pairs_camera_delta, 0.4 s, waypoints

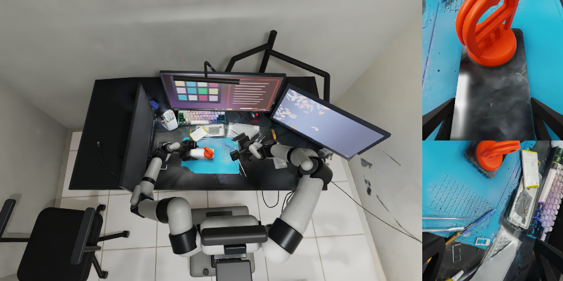R 133 34 1189, -54 1 84, -39 -89 -23, 89. L -87 74 1304, 77 29 57, -6 92 -39, 75. Camera 1248, -1 -38 -93

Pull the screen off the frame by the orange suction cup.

R: position x=-42 y=+8 z=-6 rotation rx=+11.7 ry=+2.0 rz=-29.8 grip=+1 | L: position x=+0 y=+0 z=+0 rotation rx=-0.1 ry=+0.0 rz=+0.0 grip=-2
